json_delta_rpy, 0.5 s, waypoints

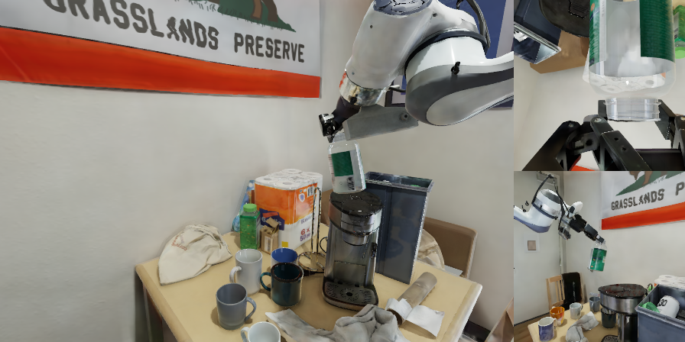R 641 14 526, 59 -53 -60, 55 81 -18, 50. Camera 260 590 575, 77 -60 -21, -62 -79 0

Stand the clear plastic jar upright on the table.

{"arm": {"position": {"x": -4.3, "y": 51.9, "z": -71.7}, "rotation": {"roll": 0.6, "pitch": -8.6, "yaw": -6.8}, "grip": 0.12}}
